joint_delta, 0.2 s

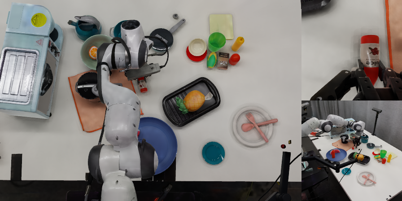R joints 3 65 -7 -51 1 95 -16, 687 -31 17, -36 -10 -93, -26 97 0, 29. Camera 302 -82 1384, 21 1 -98, 2 -100 0

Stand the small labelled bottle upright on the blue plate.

R494479507477504507483471
